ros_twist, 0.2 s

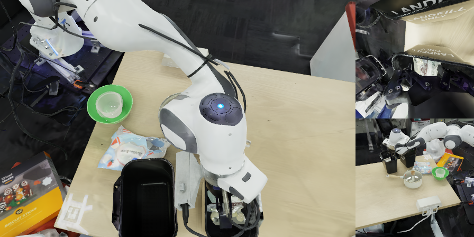R 801 -337 121, 27 -25 -93, -37 86 -34, 83. Camera 728 -449 765, -20 41 -89, 90 43 0

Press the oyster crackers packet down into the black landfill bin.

twist: {linear: {x: -0.016, y: 0.024, z: 0.137}, angular: {x: 0.02, y: 0.00, z: 0.00}}
gripper: {position: 0.084}
